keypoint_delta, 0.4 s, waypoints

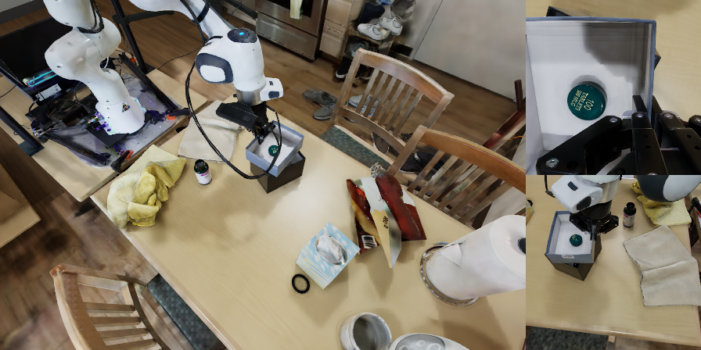R -12 691 602, 11 99 -9, -80 14 58, 8. Camera 836, 0 83 55, 100 0 0

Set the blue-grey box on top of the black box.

R509506498509498496502500501
